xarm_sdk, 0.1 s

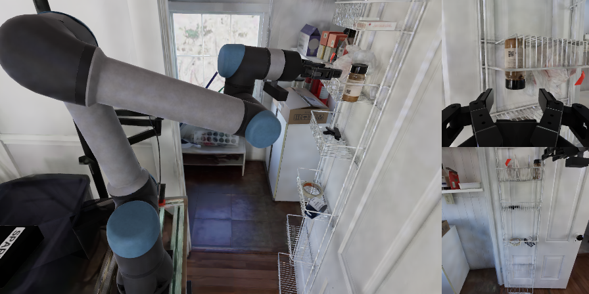R 512 234 525, 98 18 -12, -18 98 0, 61. Camera 167 -381 672, 8 85 -53, 100 -8 2
arm.set_servo_cartesian([512.2, 234.5, 525.0, -178.6, 83.0, -168.3])
arm.set_gripper_position(608)

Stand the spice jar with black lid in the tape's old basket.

arm.set_servo_cartesian([519.9, 235.7, 523.8, -178.7, 83.1, -167.9])
arm.set_gripper_position(610)
